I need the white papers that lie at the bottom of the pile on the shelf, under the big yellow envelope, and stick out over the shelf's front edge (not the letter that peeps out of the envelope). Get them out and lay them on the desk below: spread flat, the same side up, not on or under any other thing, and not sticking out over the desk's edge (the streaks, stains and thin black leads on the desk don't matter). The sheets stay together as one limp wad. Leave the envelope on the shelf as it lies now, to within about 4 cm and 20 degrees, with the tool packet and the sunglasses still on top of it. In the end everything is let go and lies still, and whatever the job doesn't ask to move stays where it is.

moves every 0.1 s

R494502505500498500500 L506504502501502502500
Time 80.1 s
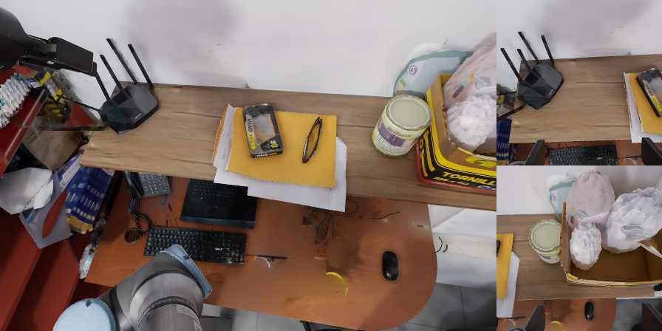C562 R602586310510588546598499482088 L421582341507587550598503482088

R487504510500496500500 L513508504502503504500
R473509522500491500500 L527518508505507509500
R461514532499488500500 L539526510507510513500
R447521545499483500500 L554538509510514518500
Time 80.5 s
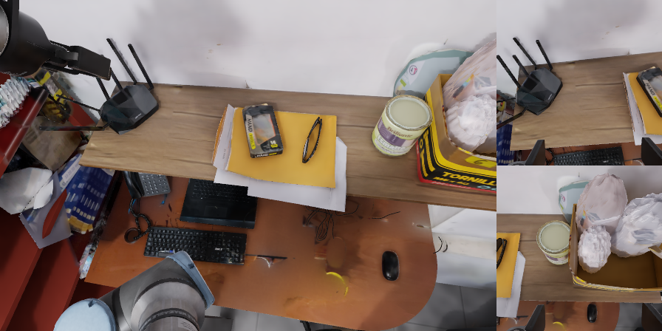C562 R599587313508588546599499486088 L425585342504586551597508479088

R435527554498480500500 L566548507512517522500
R428533561498477500489 L573557501514519525500
R423537565498476500489 L577563495515520526500
R422542567499476500475 L577567487516520527500
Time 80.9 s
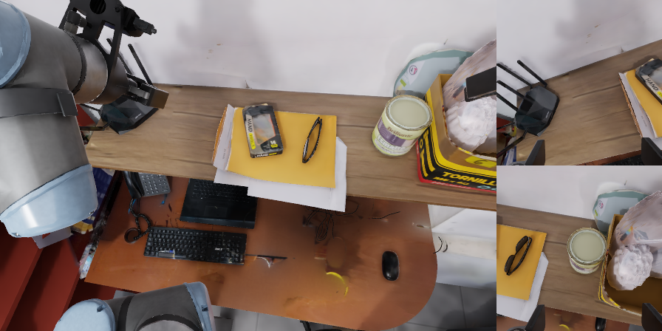C562 R581595328499589545600499505083 L443599344496579561588531465088

R422545568499476500475 L576570481516520527500
R423549568499477500467 L574572473516520526494
R425552567499477500469 L571574468516520526494
R427556566499477500463 L567575462515520525491
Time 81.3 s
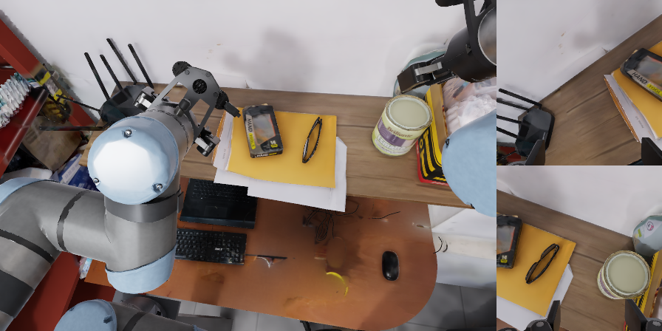C562 R565605343491590544597499522062 L459614340491570570574552458088

R428558566499478500467 L564576458515520525490
R430561565499478500462 L561577455514519525492
R431564564499479500468 L558578453514519525493
R433567563499480500468 L555579452514519525493
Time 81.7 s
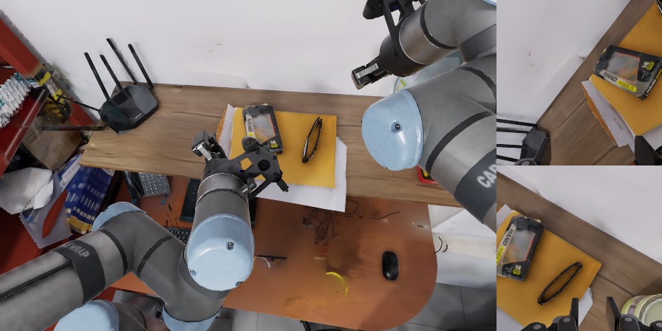C562 R548619358483590540592499540029 L475632331489559580554571455078

R435570561499480500473 L553580452514519525494
R438574559499481500482 L550582453514519525495
R440578557499482500486 L549584455514520526495
R445582553499484500495 L546586464515520526500
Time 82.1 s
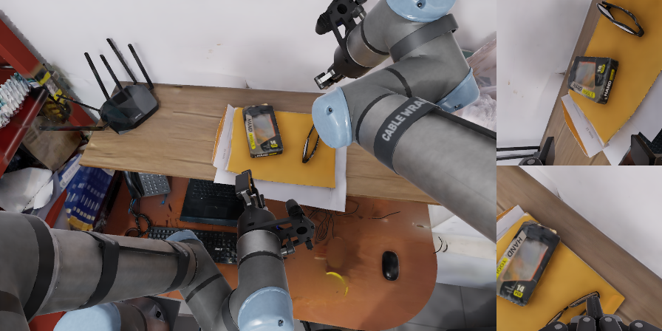C562 R531638375477590536583500556001 L490654319492546588527586457072

R448585550499485500500 L544588472515520526500
R455584543499489500500 L538582492514518524500
R461583537500492500500 L531577509512516522500
R469575529500495500500 L521561525509512516500
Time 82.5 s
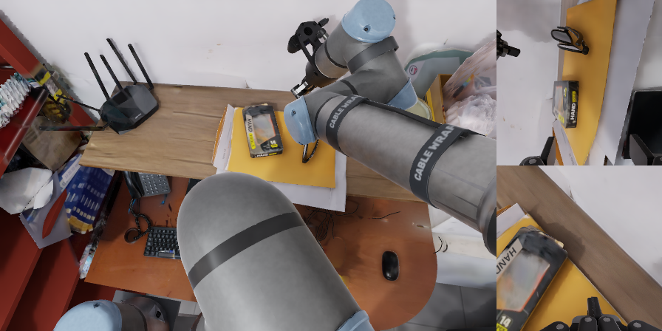C562 R520658386473591532577500564000 L500673316499534594503594466071

R476569522 L514548536506508511500
R482558516 L508533540504505506500
R487550511 L504522540502502503500
R491535507 L502513530
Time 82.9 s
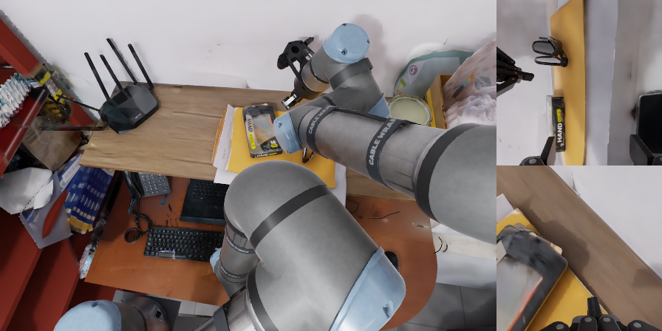C562 R516673390473591532576500565000 L503683325501531595494595470071

R495522504 L501508520
R497512503 L500504511
R498506502 L500502506
R499503501 L500501503
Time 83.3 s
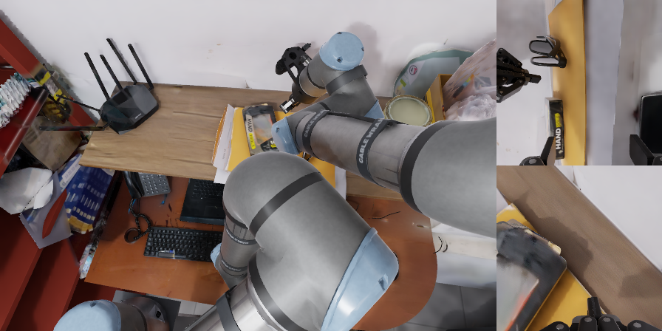C562 R515677391473591532576500565000 L503684329501530595494595470071

R499502501
hold
hold
hold
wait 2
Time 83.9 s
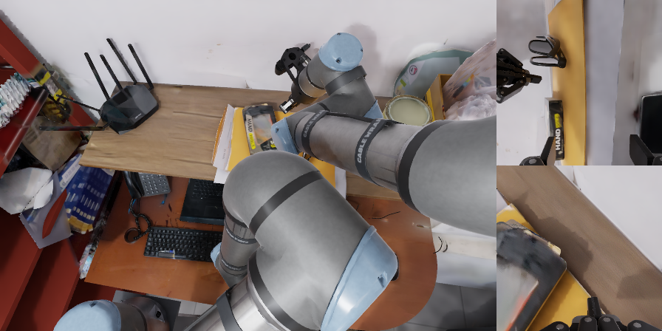C562 R515677391473591532576500565000 L503684329501530595494595470071

R500502500 L500499500500500500460
R500505501 L500498501500500500460
R500509502 L500495503500500500460
R500513502 L501492504
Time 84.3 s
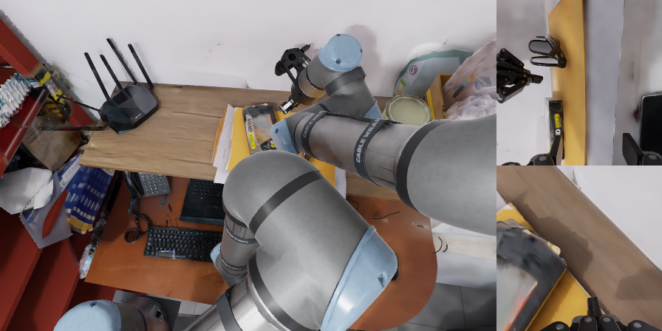C562 R515678391473591532576500565000 L503684329501530595494595470052

R500514502 L501489506500500500460
R500514501 L501487506500500500460
R500512501 L501488506500500500470
R501511500 L500489506500500500470
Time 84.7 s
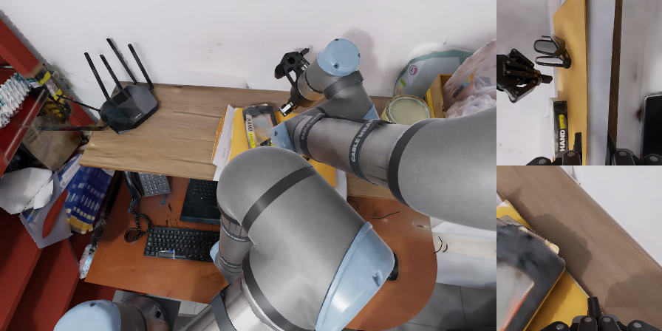C562 R514681392472591532576500565000 L503681330501530595494595470016

R501508500 L500492504500500500478
R501506499 L500494503500500500492
R501504499 L500497502
R501503499 L500498501
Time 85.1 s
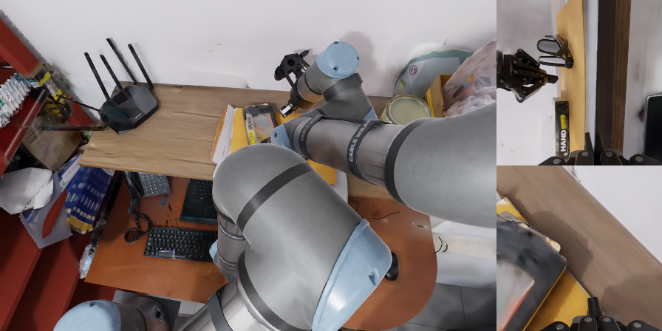C562 R514683392472591532576500565000 L503680331501530595494595470004

R501502499 L500498501
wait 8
R500502500
R500503500
R500503500
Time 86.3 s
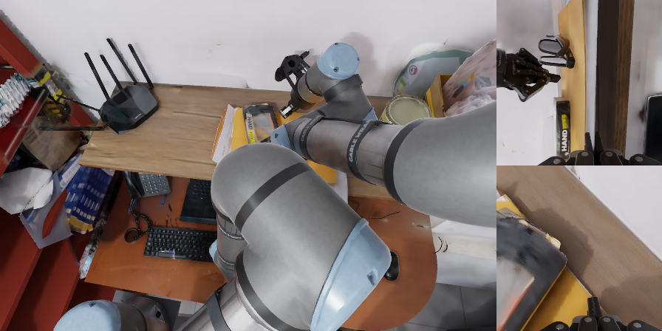C562 R515683392473591532576500565000 L503680332501530595494595470004

R500504500
R500503500
R500503500
R500502500
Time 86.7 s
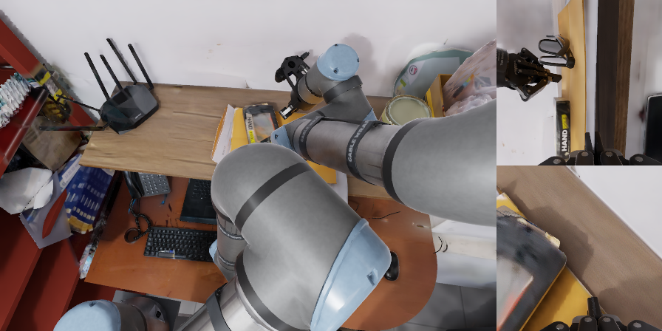C562 R515684392473591532576500565000 L503680332501530595494595470004

R500503500
R500503500
R500503500
R500503500
R500503500
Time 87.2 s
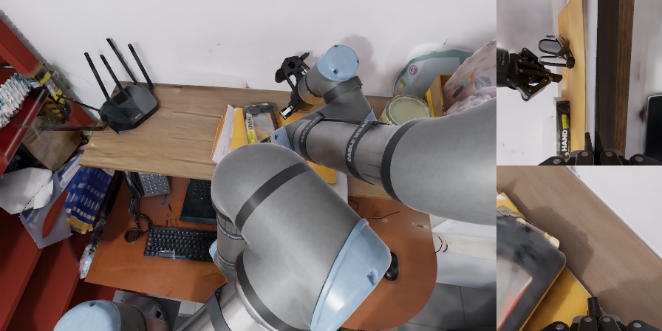C562 R515685392472591532576500565000 L503680332501530595494595470004

R500503499
R500503499
R500503499
R500503499
R500503499
R500503498 L499500492
R500503498 L497500485
R500503498 L494500465
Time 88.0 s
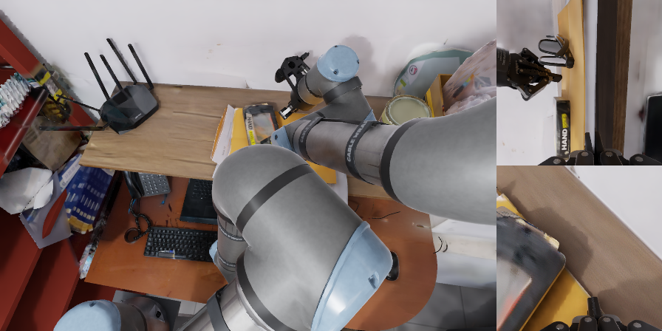C562 R514685392472590533576500565000 L503680330501530595494595470004

R500503498 L491500448
R501503498 L489498429497500501497
R501503498 L486496416494500502497
R501503498 L486492415491500502497
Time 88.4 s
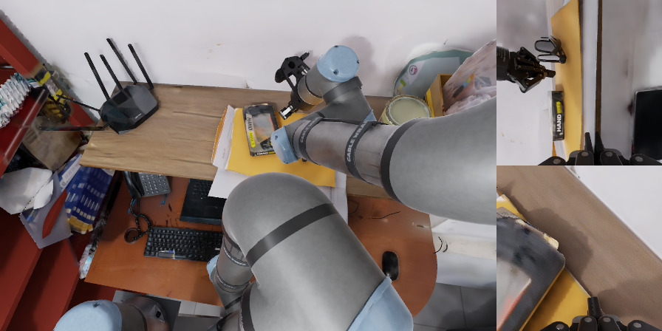C562 R514685392472590533576500565000 L501680315501533594494594467004

R501503498 L486488417489501503497
R500503498 L487487425489501503497
R500503499 L487487432490500503497
R500503499 L488489441492500502497
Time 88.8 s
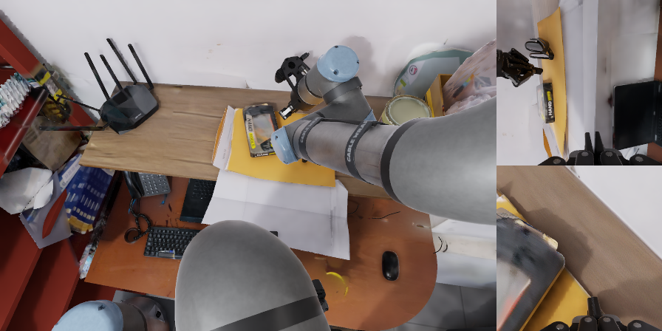C562 R514685392472590533576500565000 L498677296501541591491591459004

R500504499 L488491448493500501497
R500504499 L490494456495500501497
R500503499 L491496463497500501497
R501503498 L494497474
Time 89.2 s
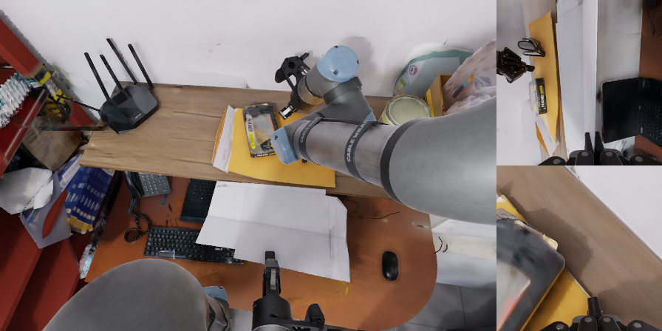C562 R514685392472590533576500565000 L496676285500546589490589455004

R501503498 L496498484
R501503498 L498498491
R501503498 L499499496
R501503498 L499499498
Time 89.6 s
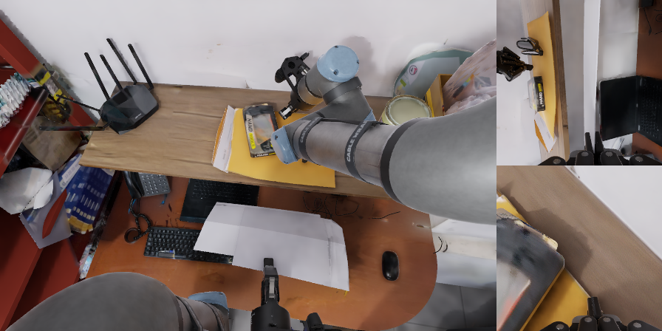C562 R514685392472590533576500565000 L495675282500546589490588454004

R501503498
R501503498
R501503498
R501503498
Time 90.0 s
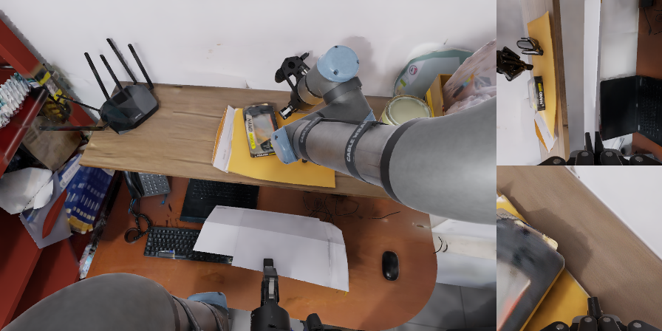C562 R514685392472590533576500565000 L495675282500546589490588454004

R501503498
R501503498
R501496498 L502506504498500500497
R501489498 L504511507496501500497
R503472497499500500514 L509525516492501501497
R505455496 L513537524489502502497
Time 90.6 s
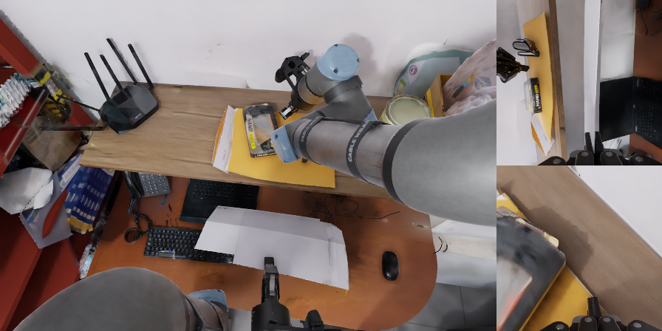C562 R515683391473591532576500565000 L496677284500549587490587452004

R509438495500500500532 L519553535485503503497
R513428493500500500532 L524566543482504504497
R520425488500500500540 L529576548483504504497
R525423484501500500540 L532582550485504504497
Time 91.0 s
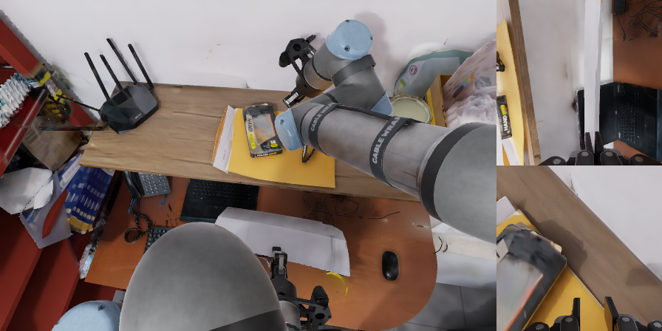C562 R517670390473591531576500565026 L500689291500559581486580442004

R532426478501500500540 L534586549490503502497
R537430473501500500540 L535589548494503501497
R542437469500500500540 L535591545499502500497
R546442466500500500534 L536593542502501499497
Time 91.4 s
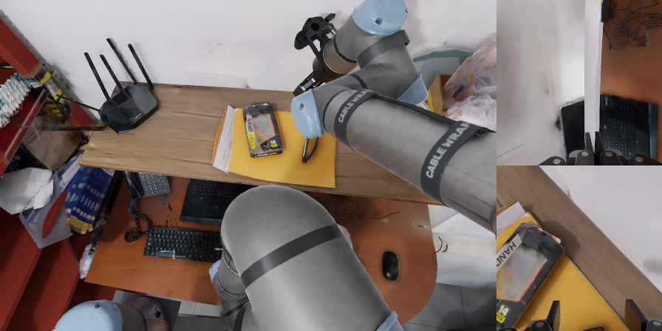C562 R525653385473591532576500565063 L509709303501565576483575436004

R546451466500500500524 L535595537506500499497
R545459466500500500517 L535597533509500498497
R539468470500500500507 L533599527511499497497
R534475474 L531601522512499497497
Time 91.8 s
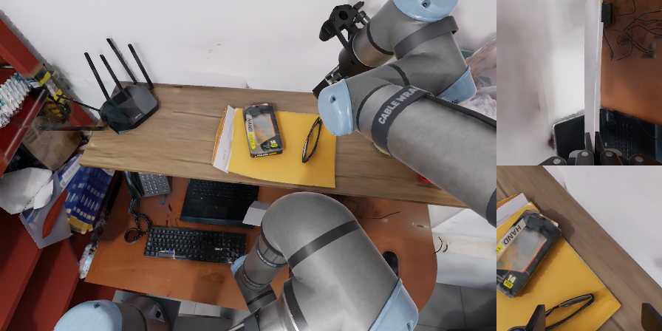C562 R537642376473591532576500565087 L519735313502560580484580441004

R524483481 L528603513512499497497
R515489488 L525604507512499497497
R508493493 L521605498511499497497
R504495496 L517605491509500498497
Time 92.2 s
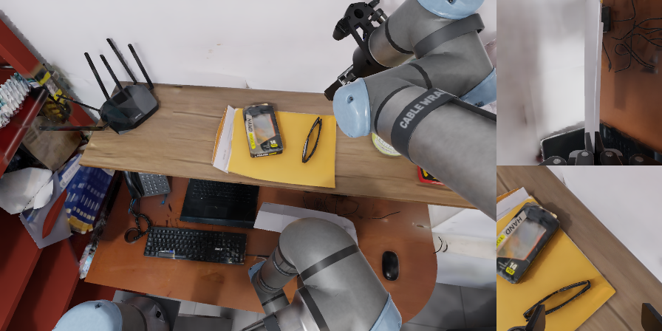C562 R541639373473591532576500565087 L526759315503551586487585450004

R502496498 L511604482506500498497
R501497499 L506603475504500499497
R500498499 L502598469
L498593466500500500497
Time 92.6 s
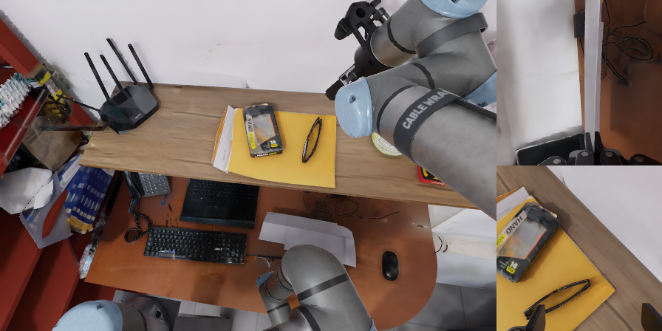C562 R542638372473591532576500565087 L529784310504548588488588453004

L496584464
L494577463498500501497
L493568464
L492560466
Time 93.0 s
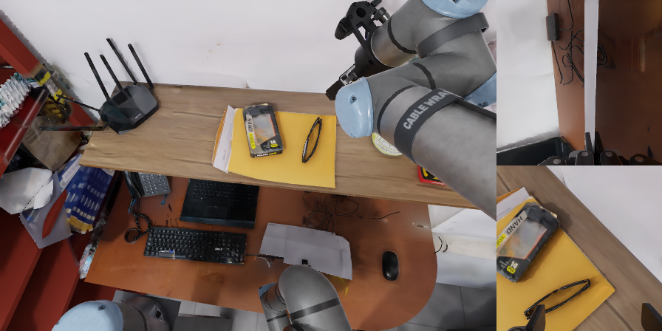C562 R542638372473591532576500565087 L528802302504548587488587452004

L492551470498500501497
L493544473
L494537477
L494532480498500501497
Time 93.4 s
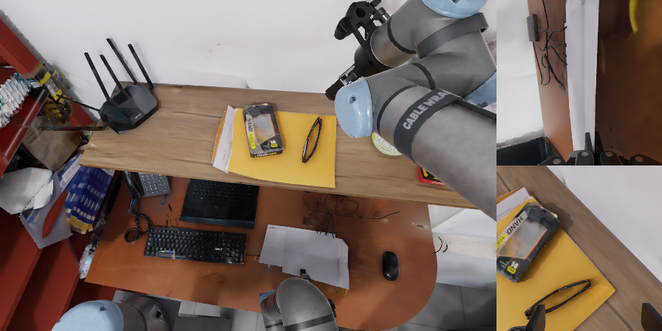C562 R541638372473591532576500565087 L527813295504550587488586451004

L495523485
L496515490
L497509494
L498506497
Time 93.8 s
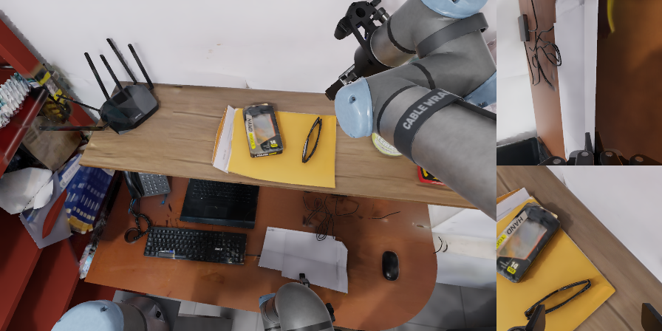C562 R541638372473591532576500565087 L526817293503550586487586450004

L498504498
L498503499
L499502499
hold
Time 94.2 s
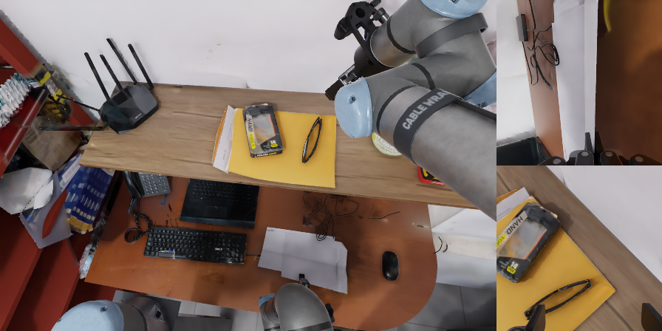C562 R541638372473591532576500565087 L526818292503551586487586450004

hold
hold
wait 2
L500502500500500500523
L500505500500500500523
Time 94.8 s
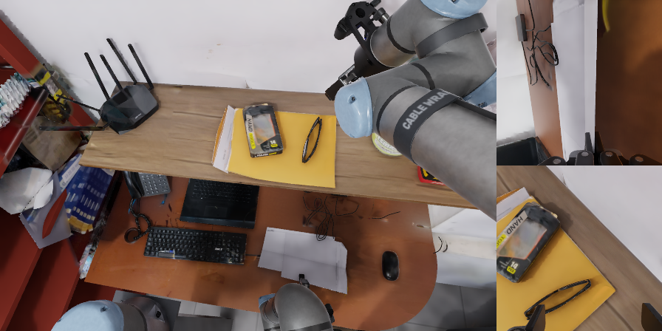C562 R541638372473591532576500565087 L526818292503551586487586450004

L499508497500500500525
L498511495500500500525
L497512487500500500515
L495512480
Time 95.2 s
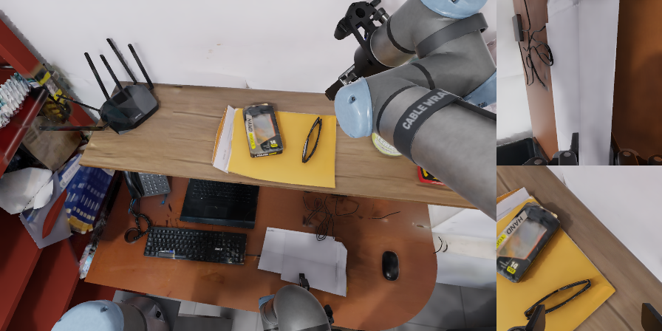C562 R541638372473591532576500565087 L525820291503551586487585450028

L493507473
L491502468
L490491465501500500511
L491479464501500500511
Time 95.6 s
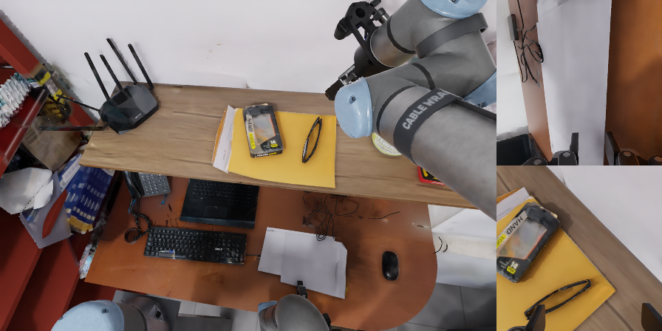C562 R541638372473591532576500565087 L523821283503551586487585450029

L494464468501500499538
L495453472500500500538
L496447479500500500540
L497444484500500500540
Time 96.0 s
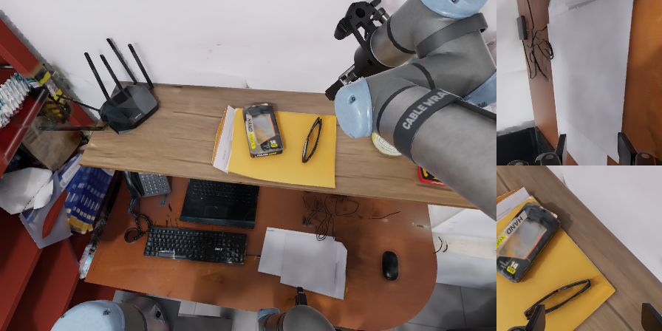C562 R542638372473591532576500565087 L521812276503551586487586450058

L498450489500500500537
L499457493500500499523
L500470496500500499515
L501480498500500499510
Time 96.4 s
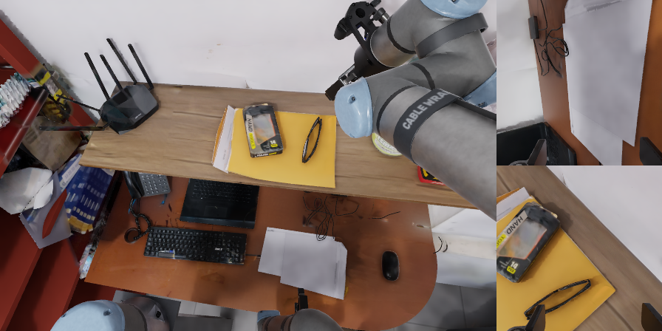C562 R542638372473591532576500565087 L520802274503551586487585450087

L502488499
L502493500
L502496500
L502497500
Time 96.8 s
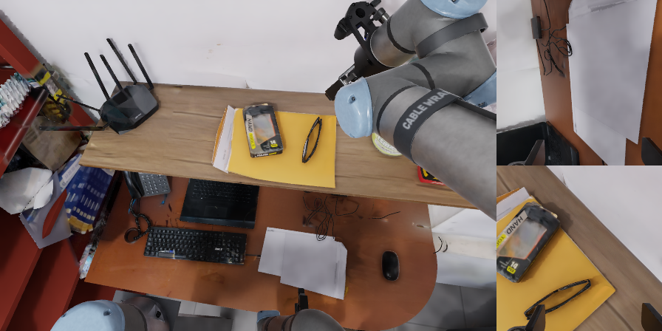C562 R542638372473591532576500565087 L520800274503551586487586450088

L502498500
L502499500
hold
hold
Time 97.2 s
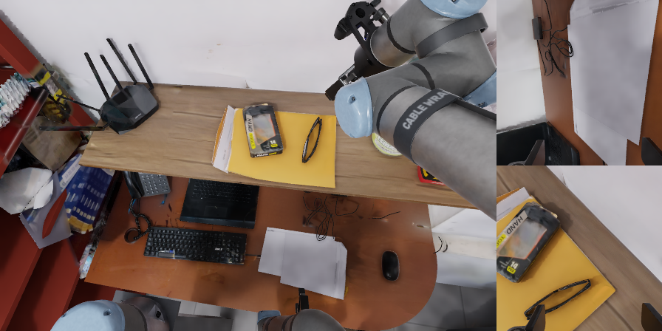C562 R542638372473591532576500565087 L521800274503551586487586450088

hold
hold
hold
hold
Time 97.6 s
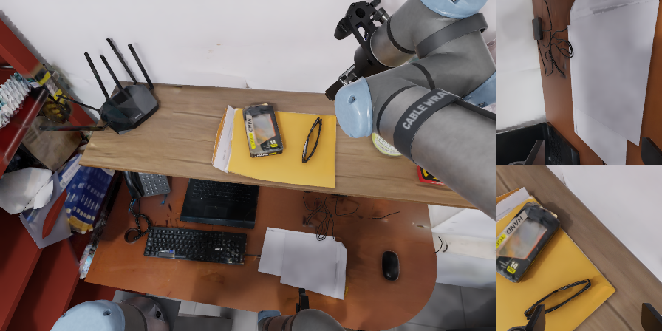C562 R542638372473591532576500565087 L521800274504551586487586450088

hold
hold
hold
hold
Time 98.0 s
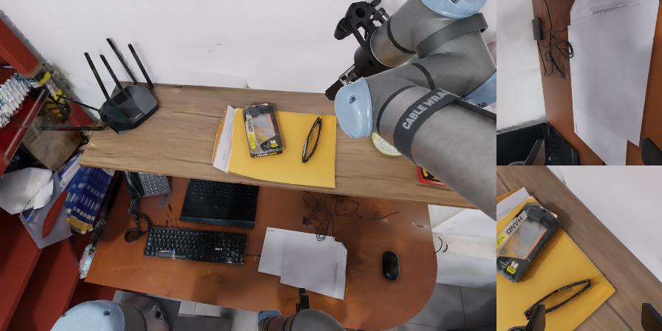C562 R542638372473591532576500565087 L521800274504551586487586450088

hold
hold
hold
hold
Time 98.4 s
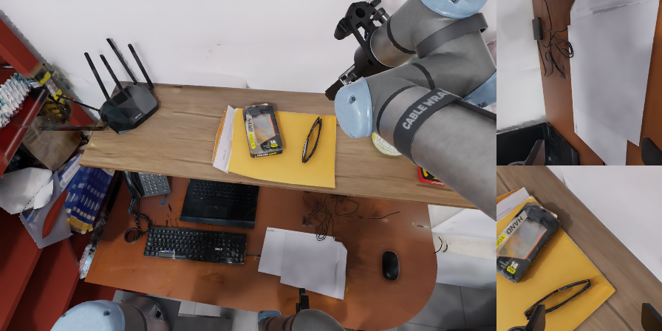C562 R542638372473591532576500565087 L521800274503551586487586450088

done
